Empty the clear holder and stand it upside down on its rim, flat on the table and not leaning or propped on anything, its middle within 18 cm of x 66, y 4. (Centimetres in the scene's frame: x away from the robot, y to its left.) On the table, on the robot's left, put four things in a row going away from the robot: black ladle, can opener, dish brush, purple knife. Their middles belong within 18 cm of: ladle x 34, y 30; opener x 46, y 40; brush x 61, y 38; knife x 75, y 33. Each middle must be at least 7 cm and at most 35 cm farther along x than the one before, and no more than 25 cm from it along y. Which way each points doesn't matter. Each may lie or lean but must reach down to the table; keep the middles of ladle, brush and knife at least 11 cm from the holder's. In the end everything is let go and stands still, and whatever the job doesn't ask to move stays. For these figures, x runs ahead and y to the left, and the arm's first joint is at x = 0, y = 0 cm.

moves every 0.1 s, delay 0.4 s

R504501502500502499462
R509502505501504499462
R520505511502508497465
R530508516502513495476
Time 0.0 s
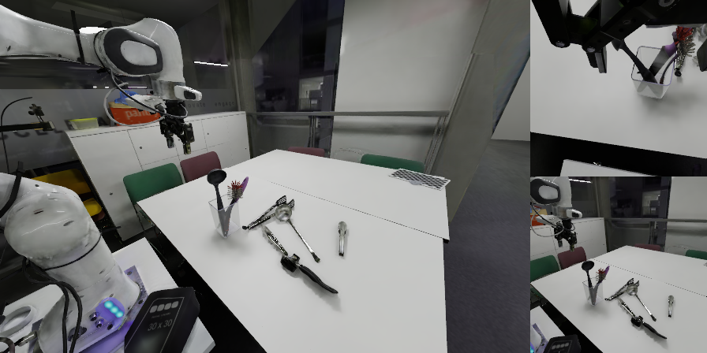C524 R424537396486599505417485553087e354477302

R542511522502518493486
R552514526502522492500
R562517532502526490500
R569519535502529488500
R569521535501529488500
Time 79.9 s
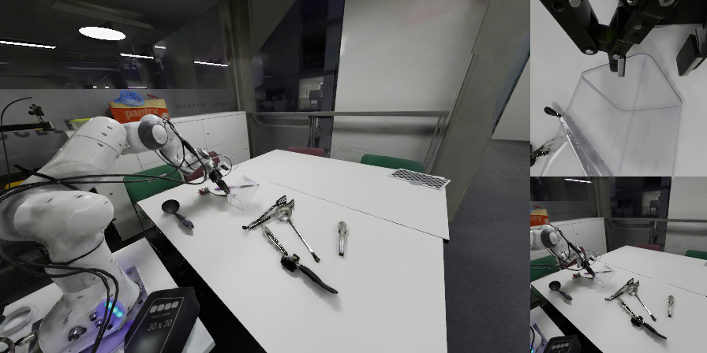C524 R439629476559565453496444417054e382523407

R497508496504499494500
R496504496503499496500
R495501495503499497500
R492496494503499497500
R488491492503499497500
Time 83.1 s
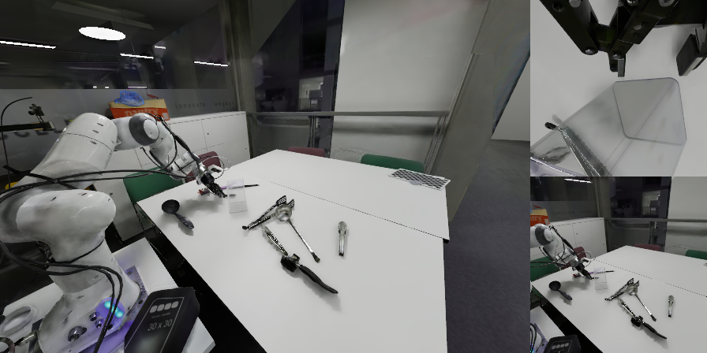C524 R430630474565562457493449414054e375519405

R485478492501501500510
R484474482501501500510
R487473463502502501508
R489472447502504501500
R495476427504505502500
R499479415506505503500
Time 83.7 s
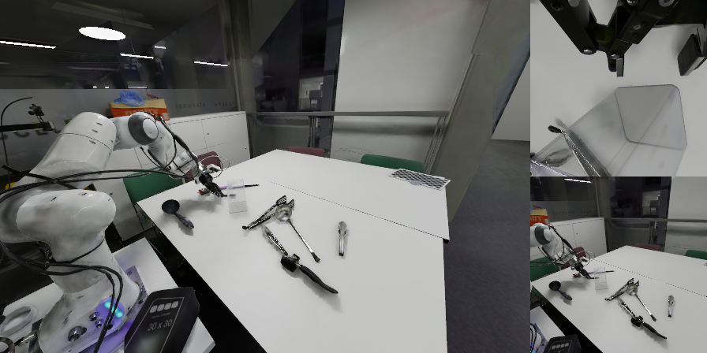C524 R427628473565563457493449415061e375517404

R507482407507506504500
R515483404509506504500
R526483409511508505500
R534482414513508505500
R546482423515510505500
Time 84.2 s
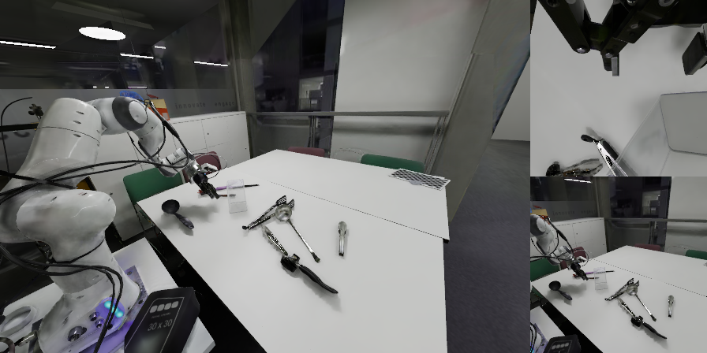C524 R425622455561564453490448415064e375502395

R553482430517511505500
R561482437518513505500
R565482441519513506500
R567483445518513506500
R568483447518513506500
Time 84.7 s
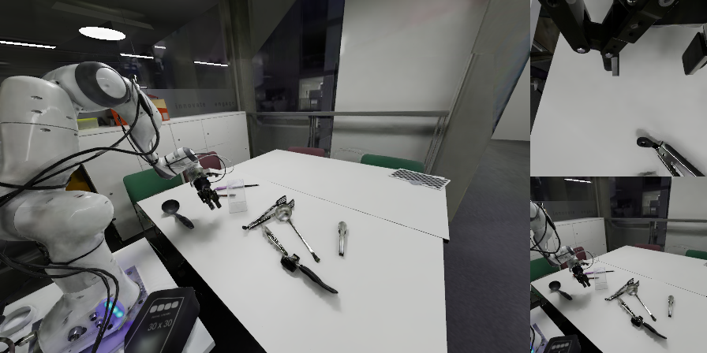C524 R439618421548574452481456412064e383483375

R567484449518513506500
R566485451518513507500
R565485452518514508500
R566485453518514507500
R569485455517514506500
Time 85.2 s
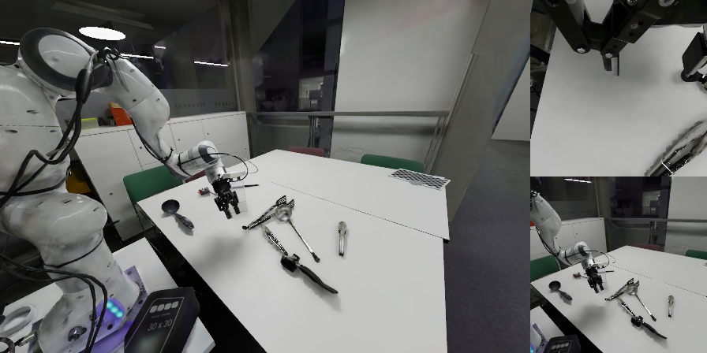C524 R464614401534585459466471411064e391476359

R573484457517514506500
R576486457516514505500
R581488457515514505500
R580495458513513505500
R577500459511512505500
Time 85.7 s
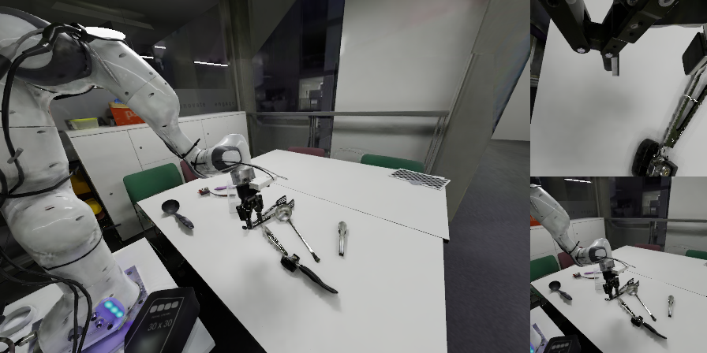C524 R490608378515596476448487416064e399475350

R568510466509510505500
R560519474507508505500
R547532483505506504500
R539542489503504503500e548536508
R527549496502502502500e542534508
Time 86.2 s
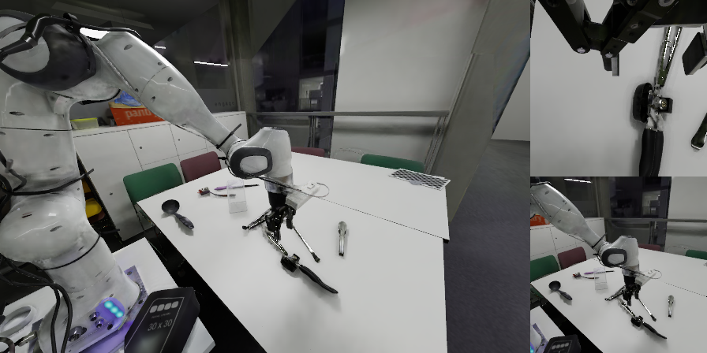C524 R513604361506600493434498425064e409479349

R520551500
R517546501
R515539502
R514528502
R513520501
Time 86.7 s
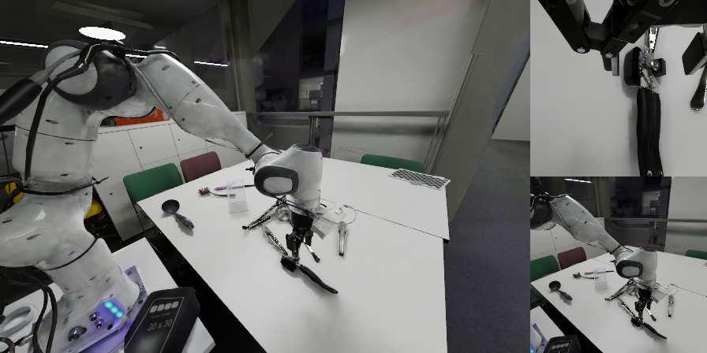C524 R525617354500600499428499431064e424489352

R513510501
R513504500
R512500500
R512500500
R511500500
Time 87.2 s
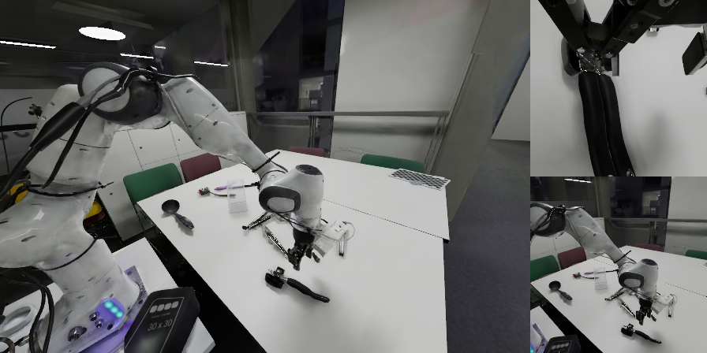C524 R525630354499600499427499431064e431496354

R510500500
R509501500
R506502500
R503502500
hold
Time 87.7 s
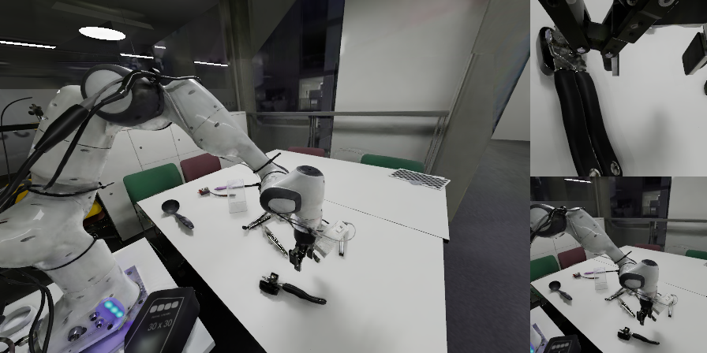C524 R527630354499600500428499431064e431497354

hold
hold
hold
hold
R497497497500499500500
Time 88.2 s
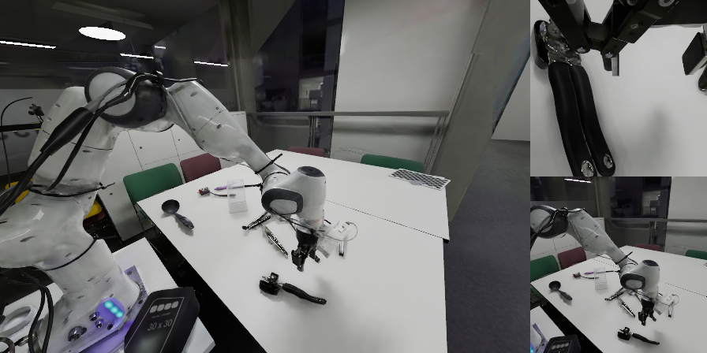C524 R528631354501600500428500431064e432498354

R495496495500497499500
R488495489500494500500
R481494484500491500500
R469492477500488501500
R460489473500485501500
R455488472500484501500
R453488473500483500500
R457494478499485500500
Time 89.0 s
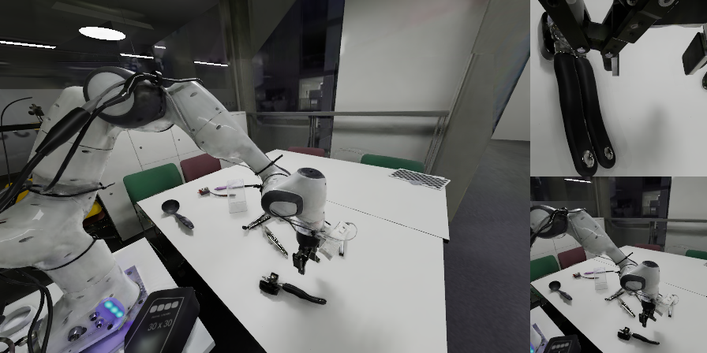C524 R528631351501600499433500426064e432497353

R462499483499488501500e484479474
R470508490499491501500e493488477
R478514493500494500500
R484518494499496500500
R487521496499497500500
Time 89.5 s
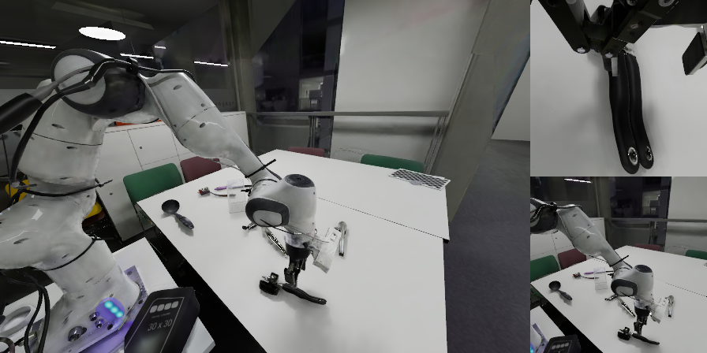C524 R517631341501600500448500415064e428492348

R490522498e510507489
R492522499e511508487
R493517497
R494512496
R495506497498501501493
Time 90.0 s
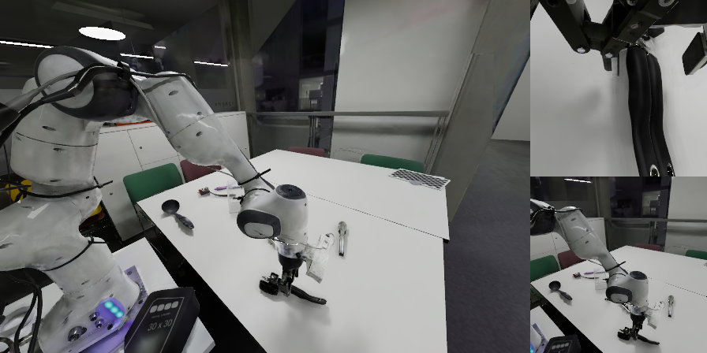C524 R513638340501600501452502412064e430492342

R496503499498501501493
R497501500497501500495
R497501499
R497501499e500499496
R496501499e500499496
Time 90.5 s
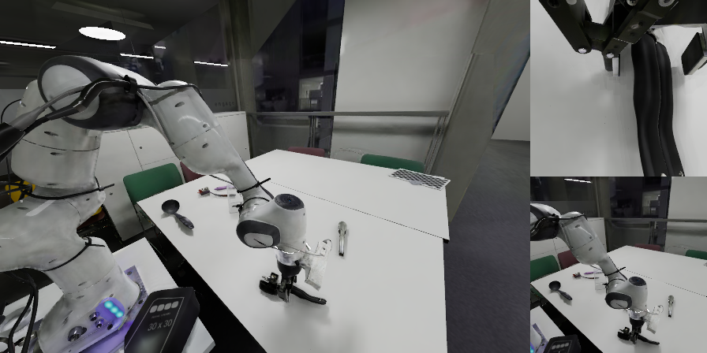C524 R512643339501600502453502412060e433494340

R496501499
R496500498
R496500498
R497500499
R498499500500500500493
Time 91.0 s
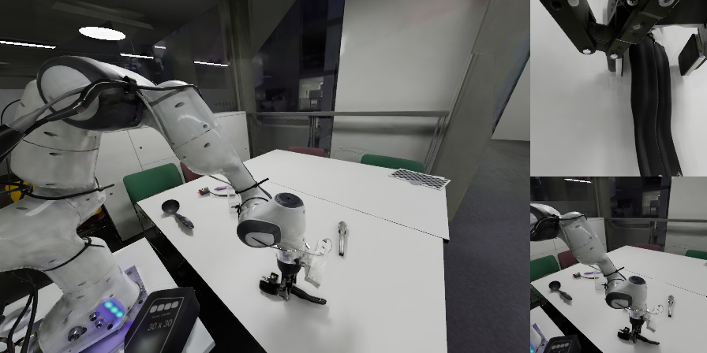C524 R512643340501600500453500412058e433494339

R499499500501500500493
R499498500501500500494
R499498500
R499498500
R499498501
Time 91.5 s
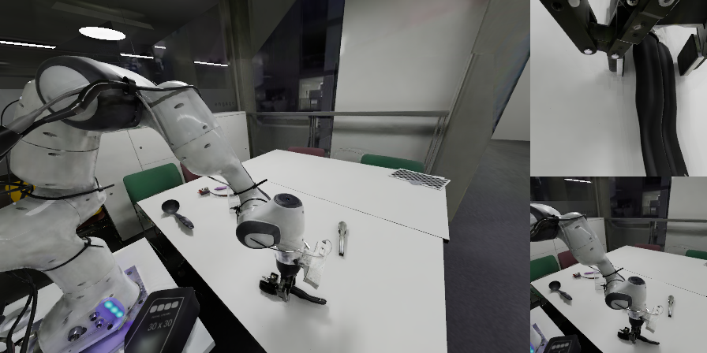C524 R512643339501600499452500412053e433494339

R499498501
R499498501
R499498500
R499498500
R499497500500499500493
R500497500500499500493
R500496500500499501486
R500495500500500501491
R499495500500500501485
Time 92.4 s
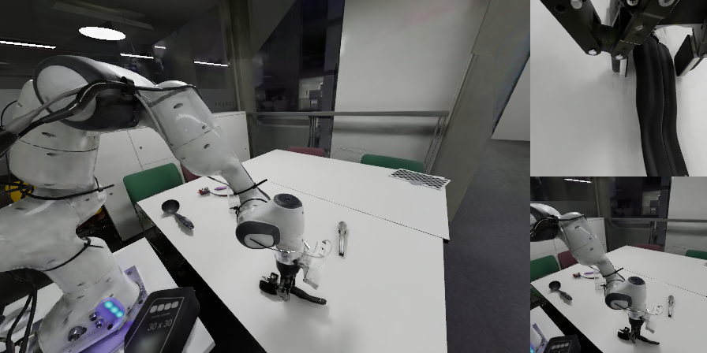C524 R511643339501600500452500412049e433494338

R498494500500500501490e497496491
R497495499500500502483e497496489
R497494498499500502488
R497493497499501502475
R497492499499501502481
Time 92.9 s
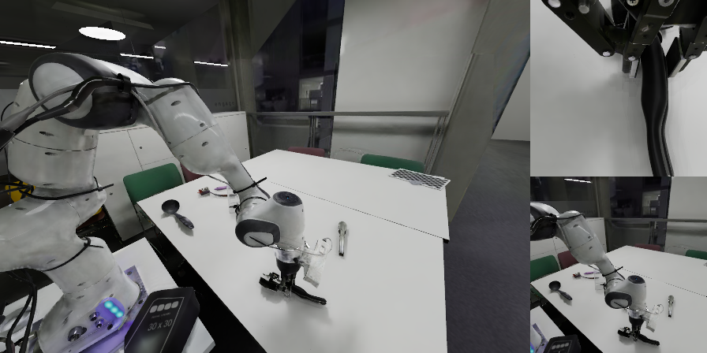C524 R512641340502600500453501412026e432493338

R497488500499501502481
R498484501499501502481
R498475500
R497467499e481483491
R497461499e477480491
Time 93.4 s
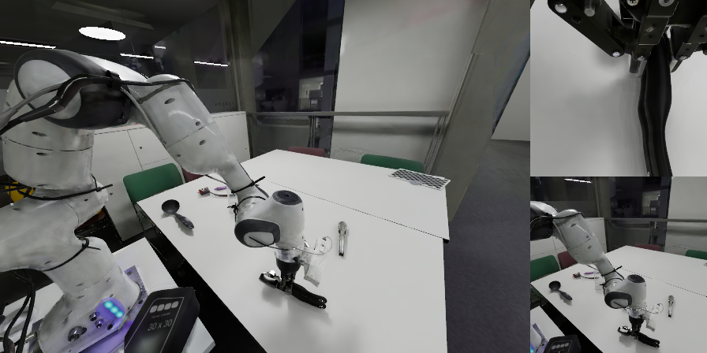C524 R512640339502600500454501411019e431492336

R496458498
R496464497
R496471498
R495483499
R496491499
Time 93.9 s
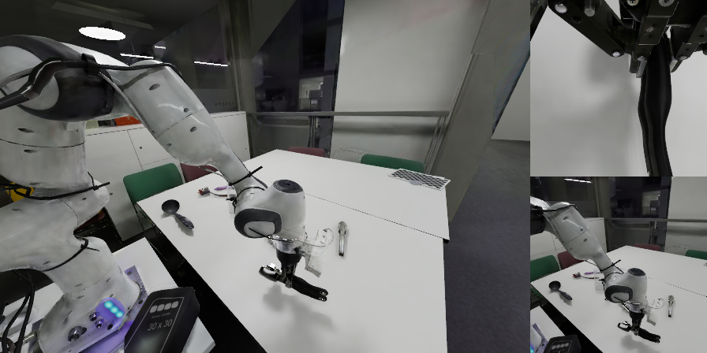C524 R512632340502600501454501411019e427488334

R497497499
R498499499
R499498499
R499498499
R500497499
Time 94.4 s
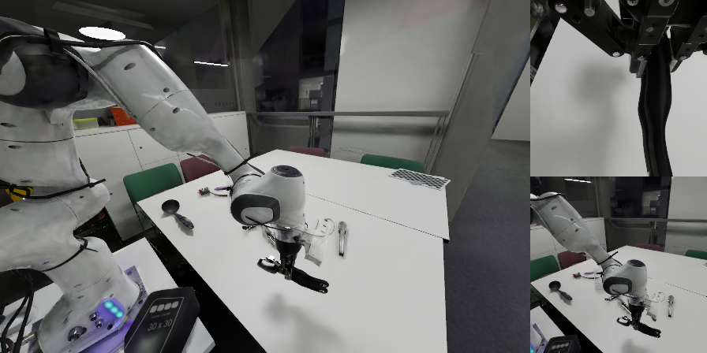C524 R512623340502600501454501411019e421484333

R501497499
R502498500
R503498500
R503499500
R503500500
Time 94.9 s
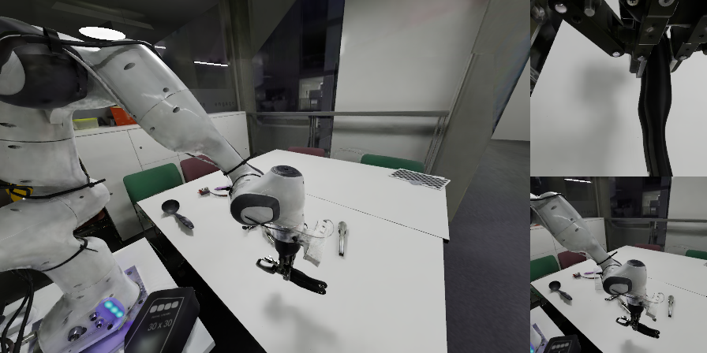C524 R511623339500600499453500412019e421483333

R502501500
R501502500
R501502501
R501502501
R501502500
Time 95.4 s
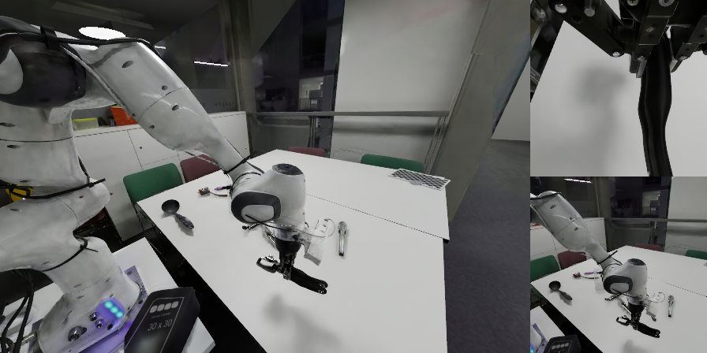C524 R511622339500600499453500412019e421483333

R501502500
R501502500
R501502500
R501502500
R501502500
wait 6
R496498503
R492496507
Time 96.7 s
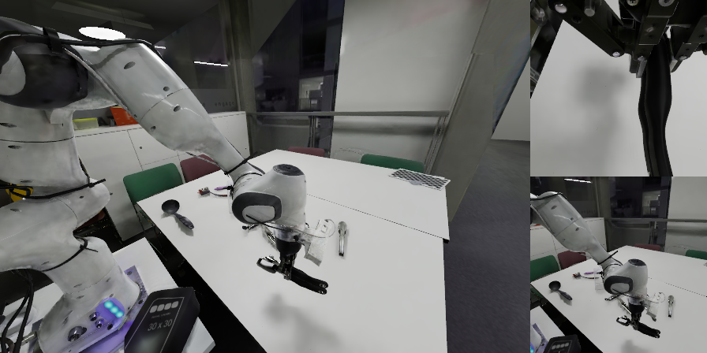C524 R511623340500600499453500412019e421483334

R483496517
R473496526500501499490
R459496539
R449494547
R438492556499502498490
R431491560499503498490
R428490562499503497490
R427490561500503497490
R428490559500503497490
